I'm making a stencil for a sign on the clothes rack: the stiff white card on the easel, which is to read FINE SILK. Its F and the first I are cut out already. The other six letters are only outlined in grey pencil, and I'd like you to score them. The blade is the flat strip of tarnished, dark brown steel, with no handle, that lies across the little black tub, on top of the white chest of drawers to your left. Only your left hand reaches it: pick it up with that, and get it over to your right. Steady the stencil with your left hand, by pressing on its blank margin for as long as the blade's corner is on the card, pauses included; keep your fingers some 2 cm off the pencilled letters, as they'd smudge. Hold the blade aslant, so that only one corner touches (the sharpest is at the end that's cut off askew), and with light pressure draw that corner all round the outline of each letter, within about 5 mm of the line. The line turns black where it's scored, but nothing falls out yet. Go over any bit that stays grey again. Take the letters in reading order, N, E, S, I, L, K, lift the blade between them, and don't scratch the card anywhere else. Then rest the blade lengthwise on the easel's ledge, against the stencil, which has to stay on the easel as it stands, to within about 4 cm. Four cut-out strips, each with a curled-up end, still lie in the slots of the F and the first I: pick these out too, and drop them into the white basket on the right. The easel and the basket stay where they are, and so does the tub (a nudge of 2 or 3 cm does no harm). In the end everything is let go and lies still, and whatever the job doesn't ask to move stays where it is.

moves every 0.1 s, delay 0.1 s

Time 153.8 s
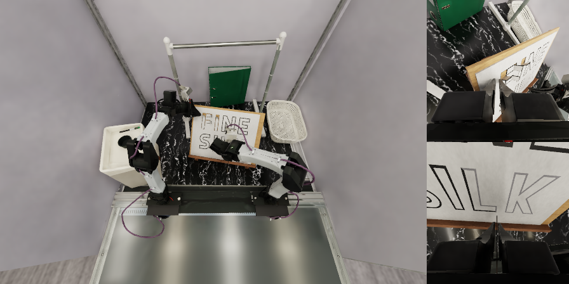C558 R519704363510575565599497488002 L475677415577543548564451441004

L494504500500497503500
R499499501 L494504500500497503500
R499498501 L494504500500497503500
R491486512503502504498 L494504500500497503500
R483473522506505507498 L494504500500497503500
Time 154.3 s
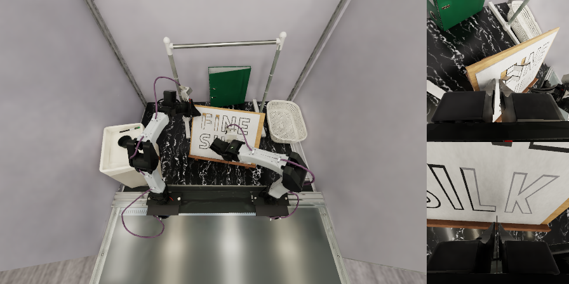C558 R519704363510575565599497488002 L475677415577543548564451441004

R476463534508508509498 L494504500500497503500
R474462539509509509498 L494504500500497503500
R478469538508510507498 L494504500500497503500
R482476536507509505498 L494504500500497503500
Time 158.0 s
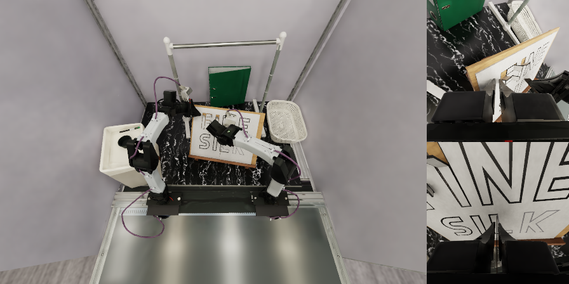C558 R513693382511570570596509475002 L475677415577543548564451441004

R503532483492497491498 L494504500500497503500
R503530484492497491498 L494504500500497503500
R503531484492497491498 L494504500500497503500
R504530484492497491498 L494504500500497503500
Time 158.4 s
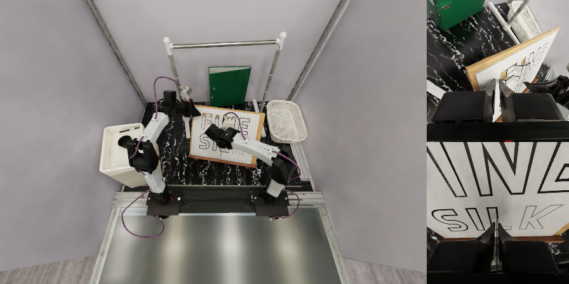C558 R512697378512572568597505478002 L475677415577543548564451441004

R503530484492497491498 L494504500500497503500
R503531483492497491498 L494504500500497503500
R503531483492497491498 L494504500500497503500
R503531483492497490498 L494504500500497503500
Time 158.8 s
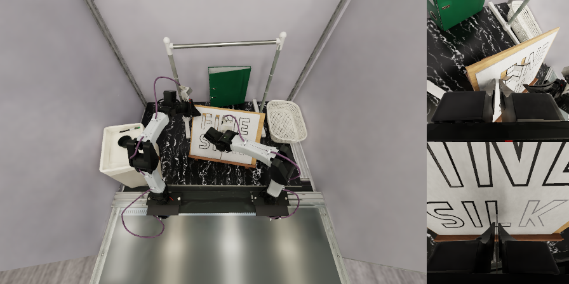C558 R512700376512573567598502481002 L475677415577543548564451441004

R503531483492497490498 L494504500500497503500
R503531483492497490498 L494504500500497503500
R504531483493497490498 L494504500500497503500
R504531483493497490498 L494504500500497503500
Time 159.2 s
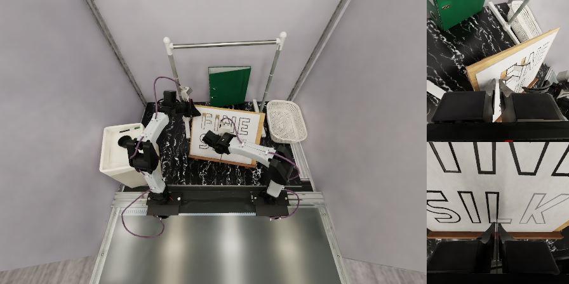C558 R511703372512574566599498484002 L475677415577543548564451441004

R511520492496500492498 L494504500500497503500
R516509501499503494498 L494504500500497503500
R522506502499504495498 L494504500500497503500
R527506500499505495498 L494504500500497503500
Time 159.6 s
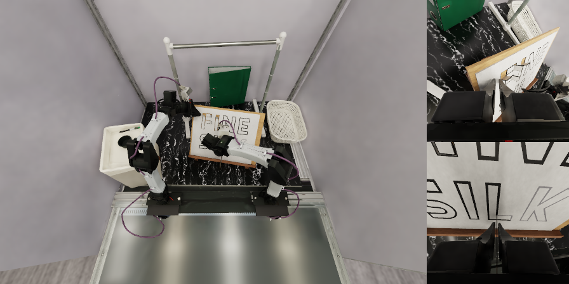C558 R511705370513575565599495486002 L475677415577543548564451441004

R532507498499505494498 L494504500500497503500
R533507498499505494498 L494504500500497503500
R533507497499505493498 L494504500500497503500
R532507497499505493498 L494504500500497503500
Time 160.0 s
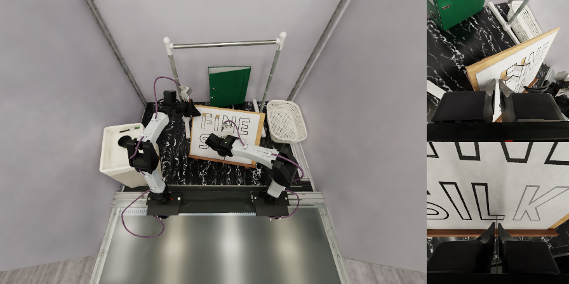C558 R516705369514576564599496484002 L475677415577543548564451441004

R521513494497502492498 L494504500500497503500
R511520490495499491498 L494504500500497503500
R507522488494498491498 L494504500500497503500
R507524486494498490498 L494504500500497503500
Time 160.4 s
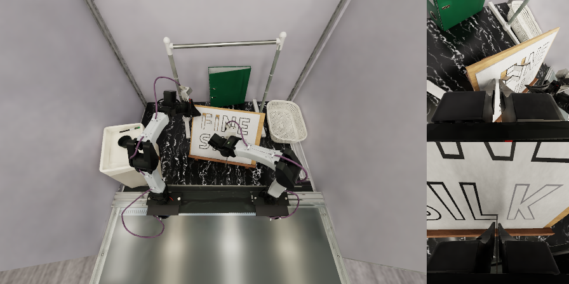C558 R519706368515576563598496483002 L475677415577543548564451441004

R507526485494497489498 L494504500500497503500
R507526485494497489498 L494504500500497503500
R507524487494498490498 L494504500500497503500
R508521490495498491498 L494504500500497503500
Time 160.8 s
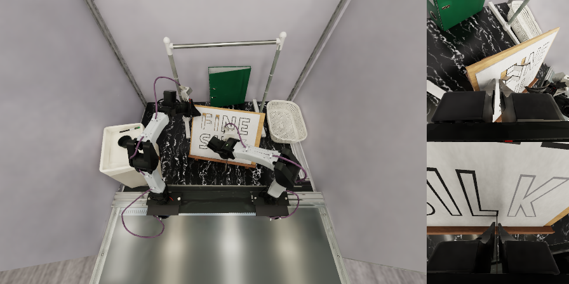C558 R519709366515577562599492486002 L475677415577543548564451441004

R506511493497499494498 L494504500500497503500
R504502494499499497498 L494504500500497503500
R504498491500498498498 L494504500500497503500
R504494487501497499498 L494504500500497503500
R504486492503498503498 L494504500500497503500
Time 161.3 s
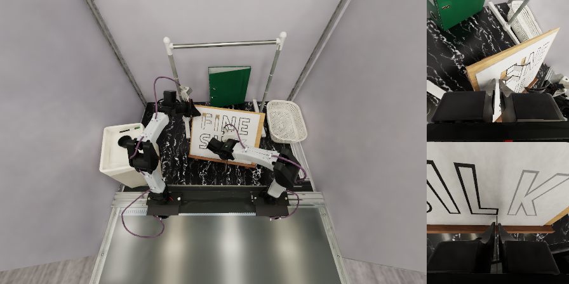C558 R519709364515577562599491487002 L475677415577543548564451441004

R503479499505499506498 L494504500500497503500
R503484503504500505498 L494504500500497503500
R503492503502500502498 L494504500500497503500
R502501501 L494504500500497503500
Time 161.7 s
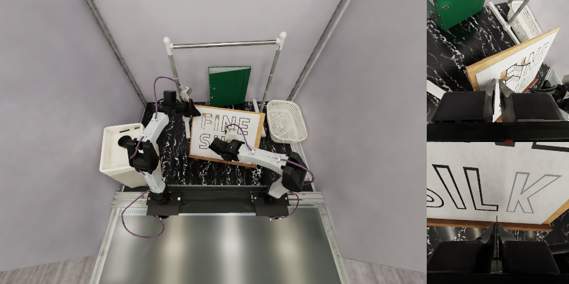C558 R518703363509575565599498488002 L475677415577543548564451441004

R502504500 L494504500500497503500
R501504500 L494503500500497503500
R502504500 L494504500500497503500
R502504500 L494504500500497503500
R501504499 L494504500500497503500
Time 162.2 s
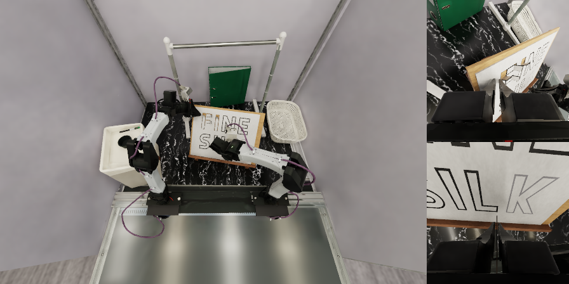C558 R519703364509575566599498488002 L475677415577543548564451441004

R501503500 L494504500500497503500
R500502500 L494504500500497503500
R500502501 L494503500500497503500
R500502500 L494504500500497503500
L494504500500497503500
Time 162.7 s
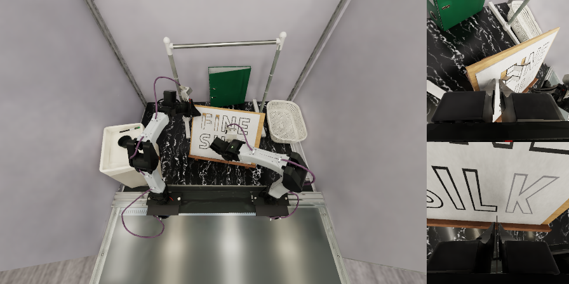C558 R519703363509575565599497488002 L475677415577543548564451441004

L494504500500497503500
L494504500500497503500
L494504500500497503500
R504485509503502504498 L494504500500497503500
R508471518506503508498 L494504500500497503500
R511458527508505511498 L494503500500497503500
R511447532511505513498 L494503500500497503500
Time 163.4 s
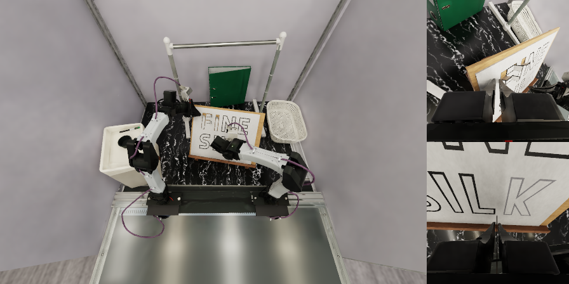C558 R521703366511575566599498486002 L475677415577543548564451441004

R506447536511504512498 L494503500500497503500
R503454539509504510498 L494504500500497503500
R503472524505502506498 L494503500500497503500
R502487508502499504498 L494503500500497503500
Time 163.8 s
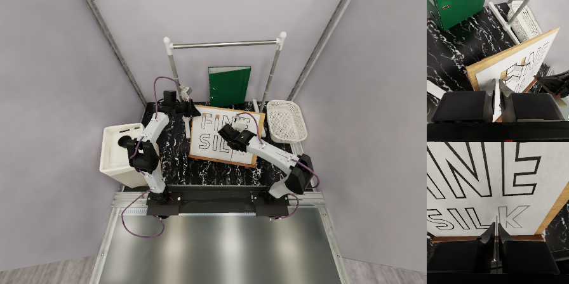C558 R527691377511569571597508477002 L475677415577543548564451441004

R500498498500497502498 L494503500500497503500
R498501495499495503498 L494503500500497503500
R498498496500496504498 L494503500500497503500
R498494498501496505498 L494503500500497503500
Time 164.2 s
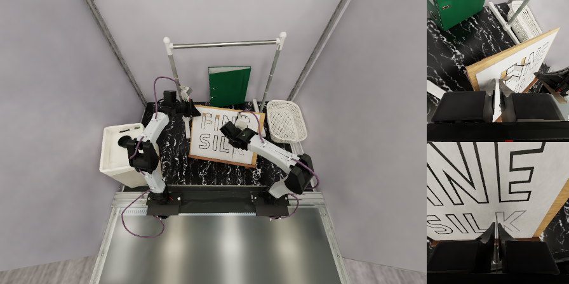C558 R529691378512570571597506477002 L475677415577543548564451441004

R497492499501496505498 L494503500500497503500
R497492500501496504498 L494503500500497503500
R496493499501496504498 L494503500500497503500
R495493499501497504498 L494503500500497503500
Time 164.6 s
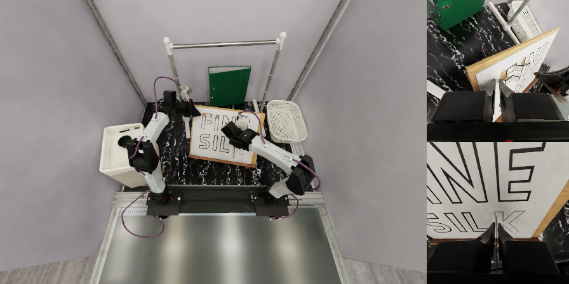C558 R530692378510570571598507479002 L475677415577543548564451441004

R495493498501497504498 L494503500500497503500
R495492499502498504498 L494503500500497503500
R495492505502500503498 L494503500500497503500
R495494512501503502498 L494503500500497503500
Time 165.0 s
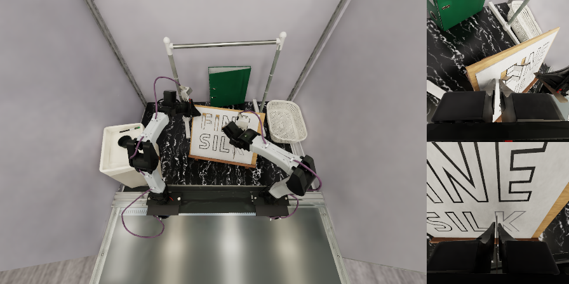C558 R529691378508570571598508480002 L475677415577543548564451441004

R496499513500503500498 L494503500500497503500
R495501513499503500498 L494503500500497503500
R497504510498503499498 L494503500500497503500
R498504509498503499498 L494503500500497503500
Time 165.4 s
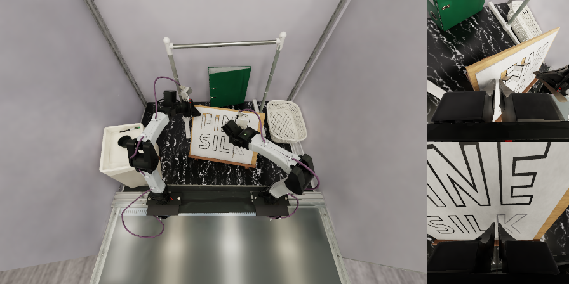C558 R529691380509570571597508479002 L475677415577543548564451441004

R499503508499503499498 L494503500500497503500
R501504507499503498498 L494503500500497503500
R501511497497501497498 L494503500500497503500
R500519488494499496498 L494503499500497503500
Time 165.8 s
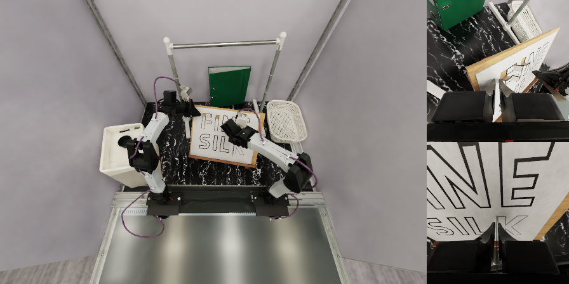C558 R529692381510570570597507479002 L475677415577543548564451441004

R499522485493498495498 L494503500500497503500
R500524483493498495498 L494503500500497503500
R500525483492497495498 L494503500500497503500
R501524483493498494498 L494503500500497503500
R501523484493498494498 L494503500500497503500
